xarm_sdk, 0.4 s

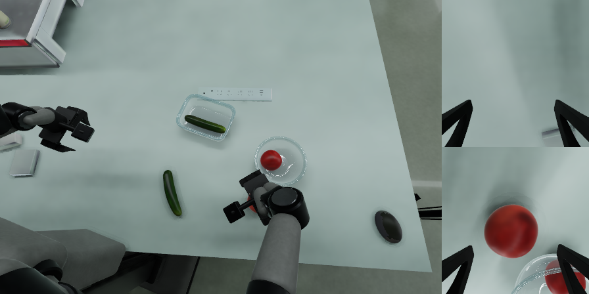R 333 -427 88, 0 1 -100, 68 73 1, 89. L 336 173 140, -1 0 -100, -100 2 1, 89. Base. Camera 247 -376 758, 29 16 -94, 32 -95 -6
right.set_servo_cartesian([332.6, -426.6, 88.3, 179.6, -0.7, 136.9])
right.set_gripper_position(845)
left.set_servo_cartesian([335.9, 172.6, 140.2, 179.7, -0.3, -90.9])
left.set_gripper_position(839)
base.move(0.0, 0.0, 0.0)

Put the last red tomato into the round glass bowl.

right.set_servo_cartesian([330.4, -429.8, 49.5, 179.6, -0.7, 137.0])
right.set_gripper_position(844)
left.set_servo_cartesian([335.9, 172.7, 140.3, 179.7, -0.2, -90.9])
base.move(-0.2, 0.1, 0.0)
